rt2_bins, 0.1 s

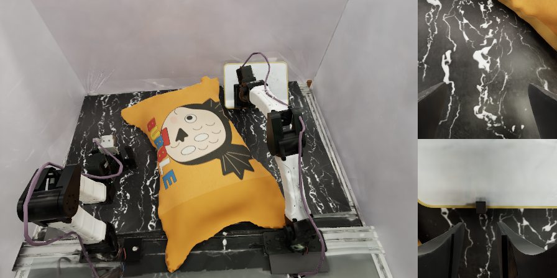R 583 -200 59, 61 -2 -79, -2 -100 0, 37. L 352 312 51, 95 -3 -32, 0 -100 8, 89. Camera -166 -36 882, 57 0 -82, -4 -100 -3

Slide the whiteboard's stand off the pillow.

0 130 128 125 128 128 128 152 128 128 128 128 128 128 0
